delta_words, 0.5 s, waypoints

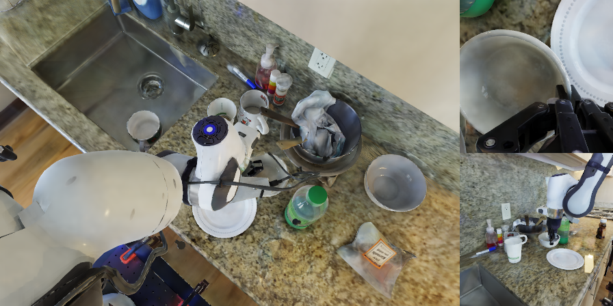R 43 863 264, 23 97 2, -96 24 -17, 7. Camera 933, 0 93 37, 100 0 0

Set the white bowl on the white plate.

R left 1 up 14 tipaway 1 ccw 1 close 7
